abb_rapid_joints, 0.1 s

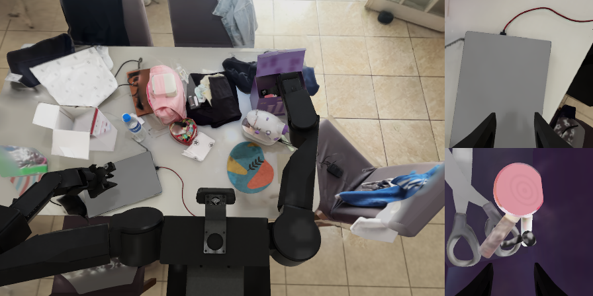R joints -78 13 106 -18 -7 57 4, 657 -298 72, 29 -15 -94, 95 14 27, 38. L joints 33 -112 -64 119 60 -39 -19, 195 396 211, 21 -38 -90, -87 -49 1, 34. Camera 2 -17 1172, 32 0 -95, 2 -100 0
T_ROB_R: MoveAbsJ [-77.7,13.4,105.8,-18.5,-6.5,56.7,3.8], vmax, fine, tool0;
T_ROB_R: g_MoveTo 38.4;
T_ROB_L: MoveAbsJ [32.7,-111.8,-64.3,119.0,60.2,-39.2,-18.5], vmax, fine, tool0;
T_ROB_L: g_MoveTo 33.7;

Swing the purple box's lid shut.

T_ROB_R: MoveAbsJ [-82.3,17.2,103.6,-26.4,-9.3,59.3,8.6], vmax, fine, tool0;
T_ROB_R: g_MoveTo 0.0;
T_ROB_L: g_MoveTo 34.1;
